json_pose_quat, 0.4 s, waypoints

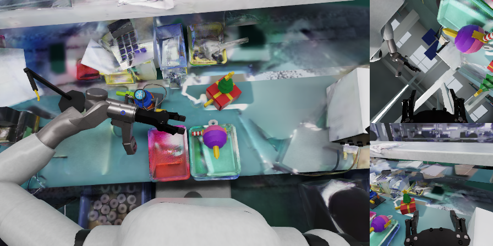R 259 -445 395, 89 37 -27, 38 -93 -2, 70. L 297 37 266, -18 -97 -17, 69 0 -72, 70. Camera 138 3 855, 27 4 -96, 1 -100 -4
{"right": {"position": [0.259, -0.445, 0.395], "rotation": [0.122, -0.784, -0.148, -0.591], "gripper": 0.070}, "left": {"position": [0.297, 0.037, 0.266], "rotation": [0.180, 0.345, 0.684, -0.617], "gripper": 0.070}}

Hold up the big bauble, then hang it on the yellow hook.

{"left": {"position": [0.295, -0.040, 0.268], "rotation": [0.238, 0.495, 0.575, -0.606]}}
